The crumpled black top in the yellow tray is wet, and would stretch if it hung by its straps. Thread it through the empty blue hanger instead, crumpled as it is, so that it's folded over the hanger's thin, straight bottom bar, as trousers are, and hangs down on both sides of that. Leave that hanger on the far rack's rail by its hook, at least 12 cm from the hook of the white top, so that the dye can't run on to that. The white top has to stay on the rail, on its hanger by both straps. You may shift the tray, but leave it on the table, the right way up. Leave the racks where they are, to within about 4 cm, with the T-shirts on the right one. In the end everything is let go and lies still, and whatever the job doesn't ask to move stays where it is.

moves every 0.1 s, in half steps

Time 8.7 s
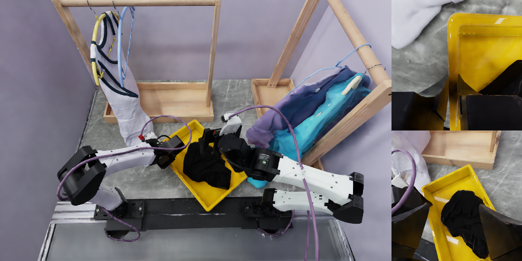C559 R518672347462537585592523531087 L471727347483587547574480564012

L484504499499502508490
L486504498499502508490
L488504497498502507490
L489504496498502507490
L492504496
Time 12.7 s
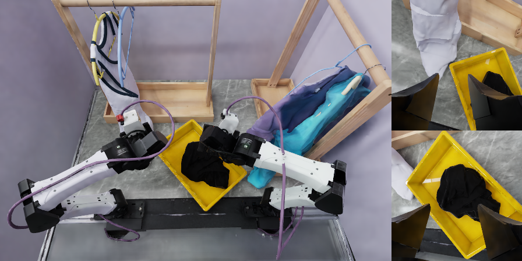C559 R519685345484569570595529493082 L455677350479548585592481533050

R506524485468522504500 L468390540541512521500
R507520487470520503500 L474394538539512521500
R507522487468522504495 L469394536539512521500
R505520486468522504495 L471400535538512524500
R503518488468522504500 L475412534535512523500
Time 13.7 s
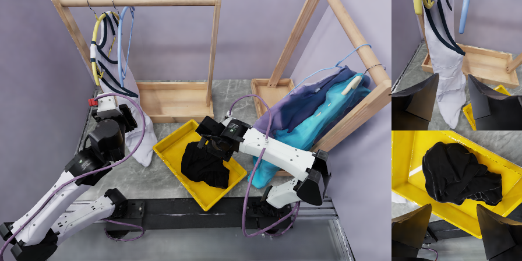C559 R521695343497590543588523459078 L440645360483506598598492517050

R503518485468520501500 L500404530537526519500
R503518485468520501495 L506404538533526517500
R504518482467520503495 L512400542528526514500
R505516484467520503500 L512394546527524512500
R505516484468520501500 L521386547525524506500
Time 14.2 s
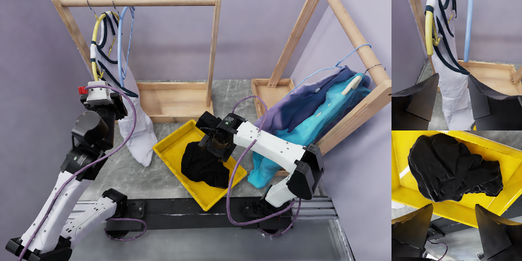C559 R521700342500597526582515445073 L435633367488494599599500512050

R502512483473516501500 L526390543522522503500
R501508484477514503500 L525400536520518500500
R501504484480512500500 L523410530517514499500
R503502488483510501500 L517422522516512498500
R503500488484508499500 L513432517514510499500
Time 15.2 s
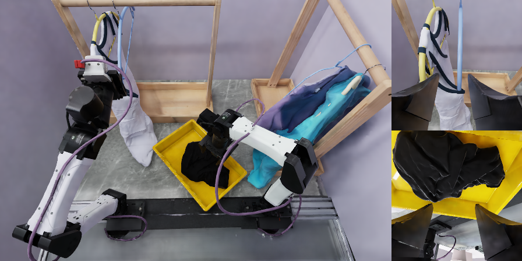C559 R521705341499600509575507434073 L437621376495491599600501506050

R506512488474516499500 L509462498512506499500
R505504486479512499500 L509464498512506499500
R502498486486508498500 L507464500512506499500
R502494486490504497500 L507472500509504498500
R503492488493502498500 L504480502507502500500
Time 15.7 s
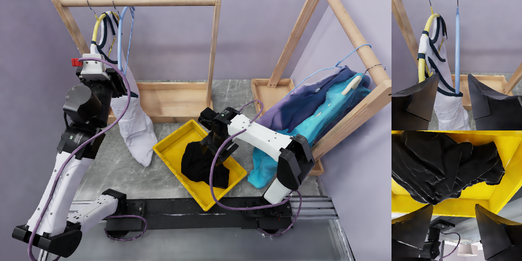C559 R521707341499600502571502429073 L438617376497488599600500503050

R504492489493502498500 L501490502
R506492491493502498500 L500496500
R506492491
R505496494
R504500495
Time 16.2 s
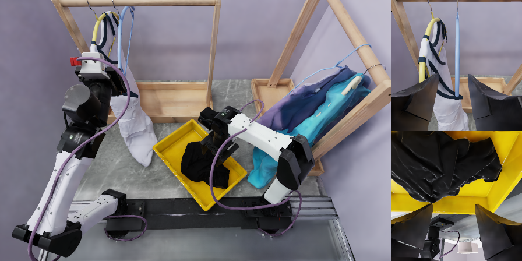C559 R522706339500600499570500429073 L438616376497486599600500503050

L500504500
L500504500
L500504500
L498504501
L498504501
L498504501
L500504500
L498504501
L497504500
L497504500
hold
L500504500
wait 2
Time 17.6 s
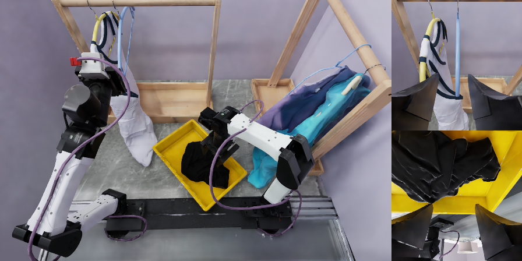C559 R522706339500600498570499429073 L438616376497486599600500503050

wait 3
R503516500 L503502530
R509532498 L508500560
R514546495 L513496586
R514542492 L513486573
R511538494 L511474570506504498500
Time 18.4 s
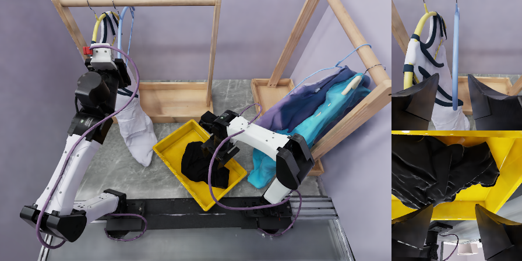C559 R523711338501600497570497428073 L439622389495492600600503505050

R510538497 L506458564510504497500
R512544493 L500436563516504495500
R511548494 L503444576516504495500
R506548498 L505460579512506496500
R503544500505498504500 L505464572509506496500
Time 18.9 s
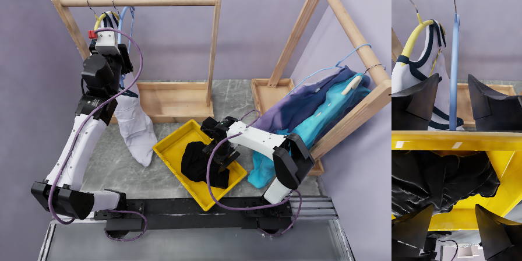C559 R525720337502600497569496428073 L439619403494491599600503506050

R501538502 L505462562509506496500
R501532502 L505456549512506496500
R503526500 L504456535512506496500
R505528496 L503460530512506496500
R505530496 L502464526511504494500
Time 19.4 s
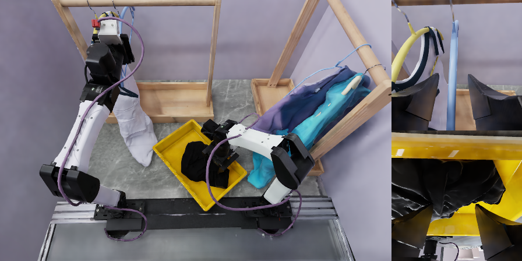C559 R524723338499600499569500428073 L439618412495491599600503505050

R506532495 L502466526511504494500
R508530494 L504466522509504496500
R509530496 L504468515509504496500
R509530496 L502468506509504496500
R510532493 L501470502509504496500
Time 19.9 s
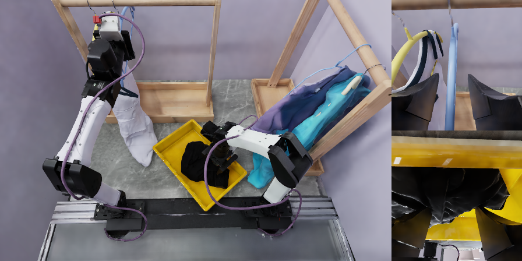C559 R524727338499600499569500428073 L439618416495490599600503505050

R510530493 L501470502509504496500
R511524492 L501470502509504496500
R510520493 L503470500509504496500
R510518493 L503472500508504494500
R511516492 L503482500505502496500
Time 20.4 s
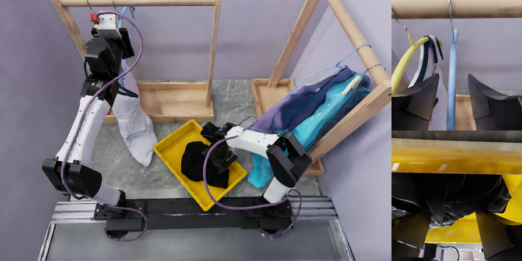C559 R524728338499600499569500428073 L439614415496487599600501504050

R511516492 L501494502
R511516492 L500504503
R510512493 L500508503
R506508495 L500506503
R506504498
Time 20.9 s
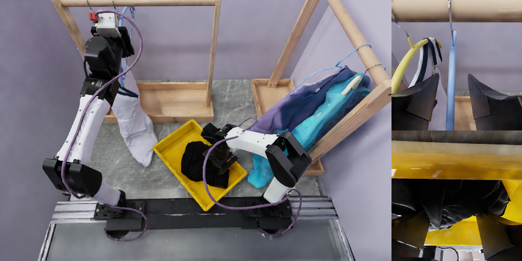C559 R525730338499600499569500428073 L439613416497486599600500503050

R506504498
R505502496
R504502499
hold
hold
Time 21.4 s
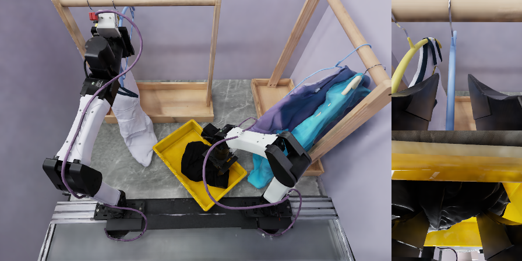C559 R525730337499600499570500429073 L439613416497486599600500503050

hold
hold
hold
hold
hold
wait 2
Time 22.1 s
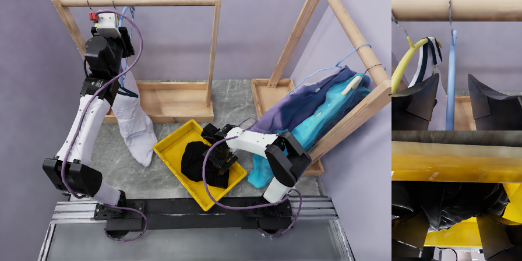C559 R525730338500600499570500429073 L439614416497487599600500503050

hold
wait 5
L499500498500500500460
R500502500 L499500498500500500460
R500502500500502500460 L500500500500500500462
R500502500500500500460 L500500500500500500488
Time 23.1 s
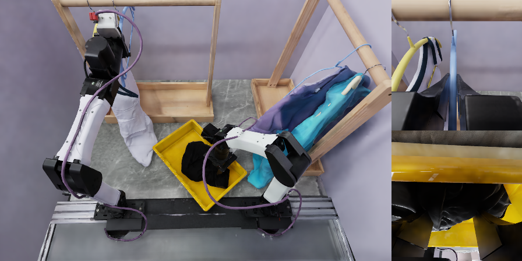C559 R525730338500600499570500429061 L439614416497487599600500503011

R500502497500500500460 L500500500500500500490
R499502498500500500460 L499498498500500500490
R499502498500500500460 L502500499500500500490
R499502498500500500460
hold
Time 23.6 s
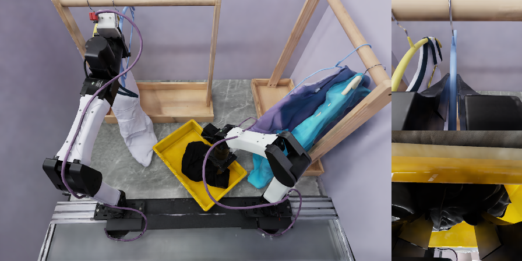C559 R525730338500600499570499429061 L439614416497487599600500503011

hold
hold
hold
hold
hold
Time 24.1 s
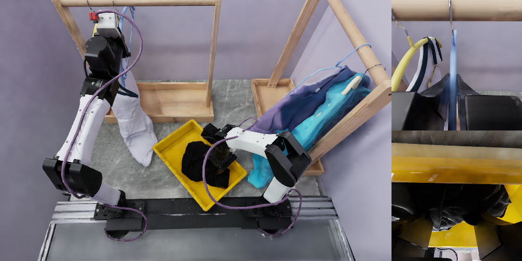C559 R525730338500600499570499428061 L439614416497487599600500504011

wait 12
R502488499 L499492498
R502478499 L500484500
R500466500 L499476496
R500452500 L501470494
R500438500 L500470493
R497424502 L501472492
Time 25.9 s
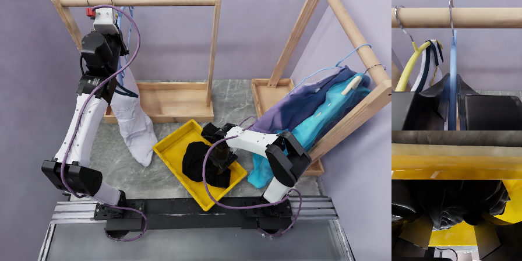C559 R526728337502600498569497428060 L439610414496488599600501504011

R495412504 L500476487
R492404503503500508490 L502470483
R492396506503500508490 L502466473
R492392506503500508490 L503460465506502498490
R493390510504498509490 L505462441506502498490
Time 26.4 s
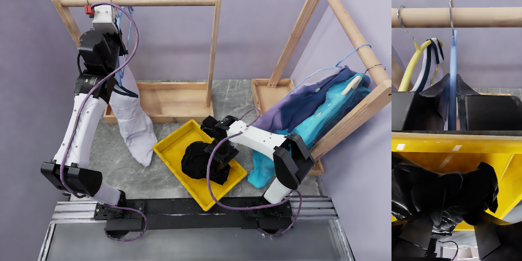C559 R525717339503600498569497428060 L439610413496491600600501504011

R495390514507498512490 L506460415509502498490
R498396517512496516490 L506462392510502497490
R499402516513494517490 L504478384509500498490
R498410514515492519490 L500494402
R495412516515490519490 L508520418
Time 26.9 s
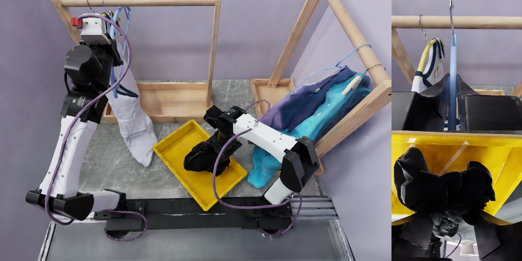C559 R526705342498600503568503427060 L440603393497485599600499503011

R493412520516490521490 L517542429
R490408523516488521490 L523556432
R489420516513490520490 L515538453
R488418514514490522490 L518526451500502500490
R490414513514488522490 L527522449499506498490
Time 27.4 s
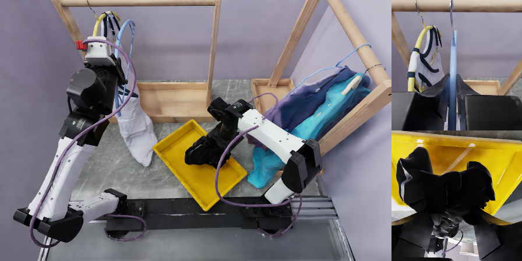C559 R526698347494600508569510428060 L444610380499487599600499501011

R489408516515488523490 L537532446496510498490
R486400521518488527490 L548534444495514496490
R486402518518488527490 L549538445494512495490
R487402515518488527490 L551544448494512495490
R487402515518488527490 L556548448491514494490
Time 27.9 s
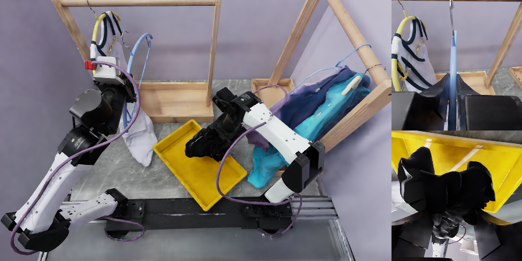C559 R527689352488598513570518430060 L455614368511489599599497489011

R487400515518488527490 L553548447490512493490
R487400515519488525490 L551544448491510492490
R486416505517488522490 L549554452491512492490
R486436498512488519490 L547566459488514491490
R488450491509490516490 L532556476491510492490
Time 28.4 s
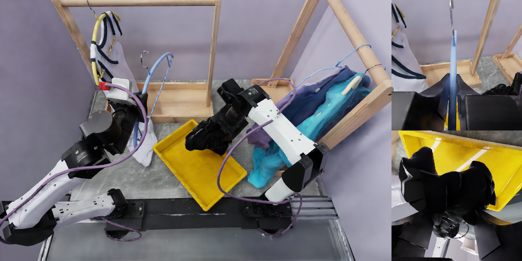C559 R527682355483597518569525433060 L466623357523494597597494477011

R488452491509490516490 L524564492492516486490
R487450493509490516490 L516576505492524483490
R488450494509492516490 L518570507493526485490
R489454496509492516490 L518566514495532481490
R492466496508496511490 L526560518499538478490
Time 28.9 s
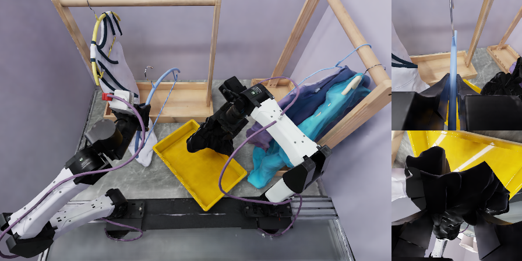C559 R525677355477595521570531436060 L465637358530498595595487470011

R496482495504498505490 L525572523497542480490
R496496501 L525576523497544480490
R498506504 L535568519499552476490
R499510506 L535558513502552476490
R499510506 L533554513503548475490
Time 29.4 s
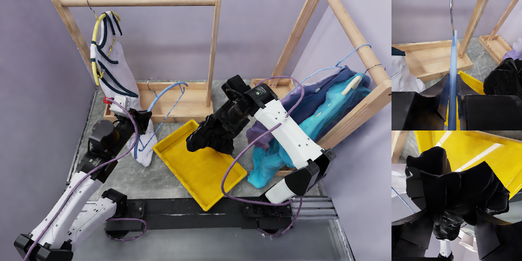C559 R525674354475594522570534437060 L462657365544503590587475458011

R498510504 L531550511503546475490
R498510504 L527548512503542475490
R500506503 L523532507504534479490
L522524503507528482490
L520514500508524484490
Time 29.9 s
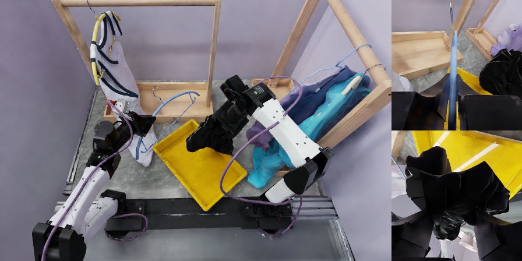C559 R525676355476595521570532436060 L464669368557502582576463447011

L513510500509518486490
L505514504506514488490
L506516501504512489490
L504512499503510490490
L504512499504510492490
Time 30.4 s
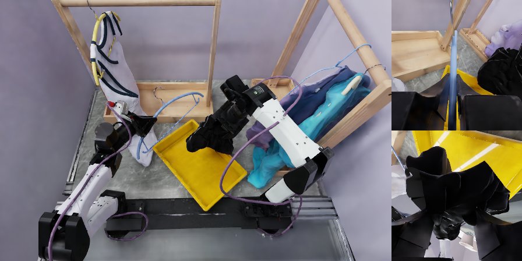C559 R525676355476595521570532436059 L464672370561498579571459443011

L503514500502508493490
L501518502502508493490
L502518499501508494490
L503512498502506496490
L504504495502506496490
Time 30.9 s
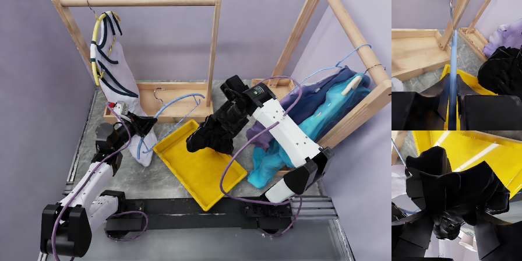C559 R525676355476595521570532436059 L464675371563497578569457442011

L504502495505504496490
L504504495503504498490
L502506496
L502506496
hold
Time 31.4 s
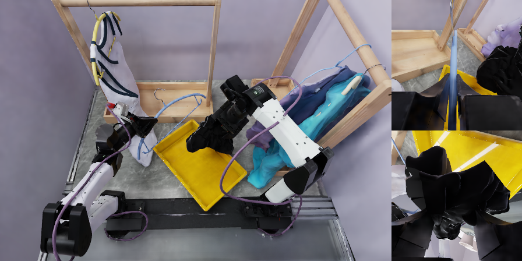C559 R525676355476595521570532436059 L464675370564496576568457441011

hold
hold
hold
hold
hold
R497490502 L496522508490500487490
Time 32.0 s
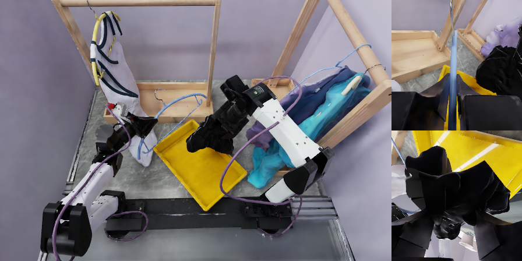C559 R525676355476595521570532436059 L465675370565495576567457440011

R496480505 L494542515482498476490
R493470508 L495558516472498466490
R494470509 L503552513471500462490
R496474505 L512528503476500458490
R498478501 L519516498480498457490
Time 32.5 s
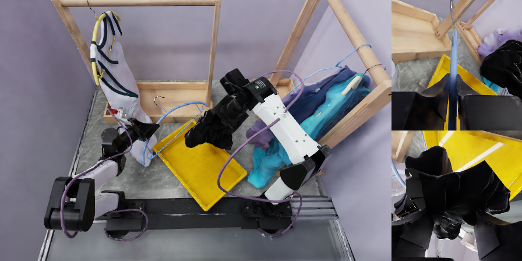C559 R524670357474594523570535437059 L464689372563501578558433454011

R500480500 L532512486478498459490
R500482500 L543512477477498457490
R500490497 L558502464479498463490
R502498496 L562494455482494466490
R502504496 L543484470489492476490
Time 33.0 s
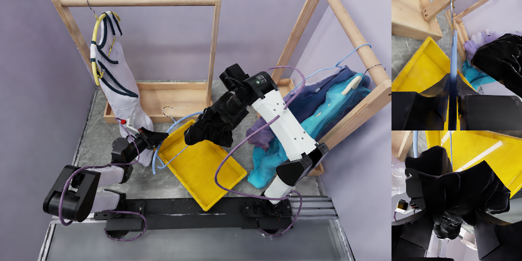C559 R523666357475594522570534437059 L475696364566502575541415466011

R500504497 L538468471494488479490
L537458472497486482490
L529468475496488488490
L525460476493490490490
R500500500501500502490 L513456487486486495490
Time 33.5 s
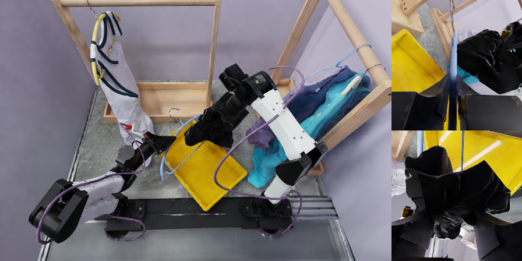C559 R523667357475595521570532436059 L483688356564495576533412467011

L508464494486488498490
R499500498505500506490 L512438496492492499490
R498500501507500510490 L507430502494492502490
R498502501507500510490 L505446506492492503490
R498498504520500520490 L506448501496494505490
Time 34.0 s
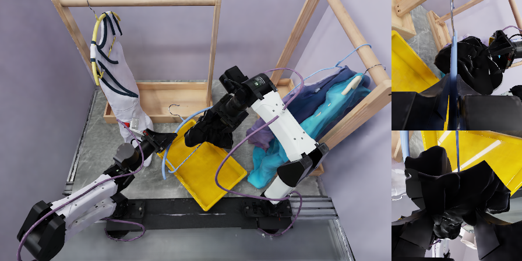C559 R523669357475594521570533436059 L484677354562496578532410470011

R492496506529500531490 L504460502498494507490
R492498509538500539490 L504468502500496510490
R486486518544500544490 L501462502507496510490
R476482528546498548490 L498458504514496512490
R471484532546498548490 L498456504518498514490
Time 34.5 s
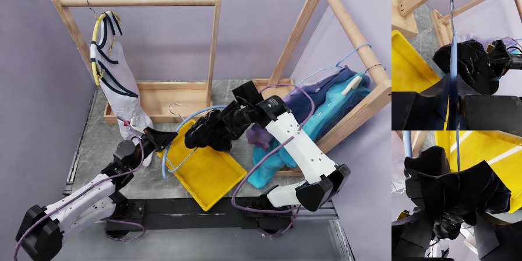C559 R525672354459584536561554443059 L485676354562501579537411472011

R468484534548498549490 L499452506521498517490
R470480533548498549490 L498450507523498517490
R470474533550498550490 L496446508527498519490
R470468533552498551490 L494444509529498521490
R470466533552496551490 L493444510531500524490
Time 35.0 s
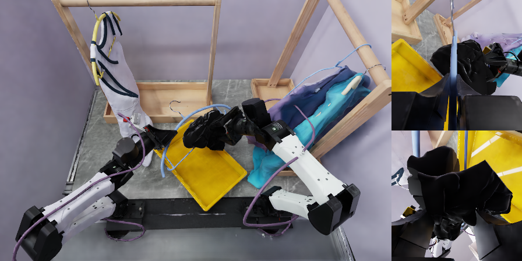C559 R523676356442564551545577455059 L485673355562501579546419464011

R471460532552496551490 L490442513532500526490
R475456529543496540490 L492448509526500518490
R480452523535496529490 L498456504521502511490
R483450518527498519490 L504454499518502511490
R490458513522498516490 L506448498518502511490
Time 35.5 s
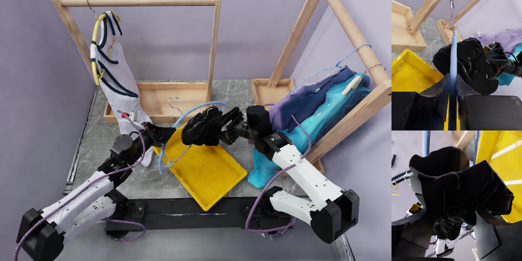C559 R521675359434547559533588466059 L483670357562499578553427457011

R493470508518498511490 L509442498520500513490
R496476508514498509490 L506448498517500509490
R495480504513498507490 L508452497516500508490
R496484505509498506490 L506454498514498509490
R498488504508500504490 L507450500514498509490
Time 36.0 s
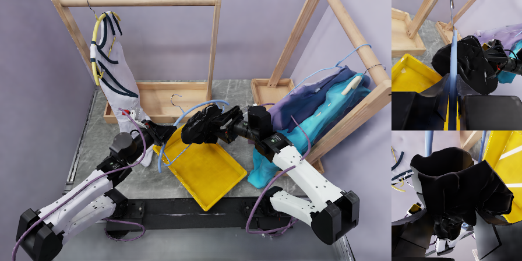C559 R520672360431541560529591471058 L485667356564498577556432452011

R497490502 L507448500516498511490
R498496501 L504454502514498509490
L501462502512496506490
R504506502 L501468502510496503490
R503506500 L501470502508498501490
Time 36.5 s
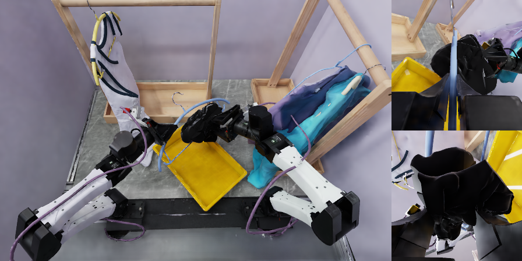C559 R520671360431538561528592474058 L486664356564498577558436450011

R503504500 L501468502508498501490
R500504500 L500468503508498501490
R503504500 L498470501508498501490
R502504499 L500476500507498500490
R503504500 L500486500
